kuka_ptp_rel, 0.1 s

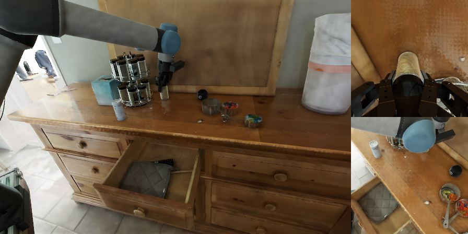R joints -181 -49 68 -104 -76 68, 730 176 62, -9 24 -97, -94 -35 0, 41. Camera 284 -554 405, 48 70 -53, 78 -61 -9

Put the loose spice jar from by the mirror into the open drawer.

PTP_REL {A1 -0.01, A2 -0.35, A3 -0.55, A4 0.91, A5 0.00, A6 -0.06}
GRIP(0.1)
